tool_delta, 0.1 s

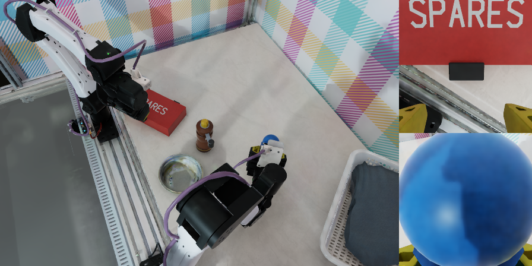R 204 786 457, 27 26 93, 96 -1 -27, 50. L -209 762 592, 13 97 21, 86 0 -52, 61. Camera 865, 0 83 56, 100 0 0

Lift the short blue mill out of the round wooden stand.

R538502492498509495488 L500500500500500500501
